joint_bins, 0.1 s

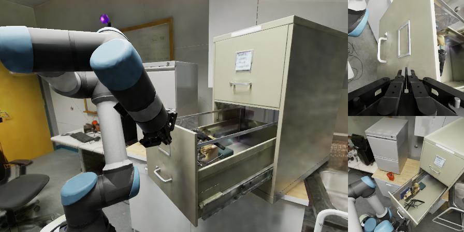R joints -299 -113 102 -47 -60 -202, 130 -294 400, 67 16 -73, 73 -34 59, 1. Camera -249 -574 580, 81 54 -23, 54 -84 -4

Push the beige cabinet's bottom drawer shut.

130 128 128 126 129 130 0
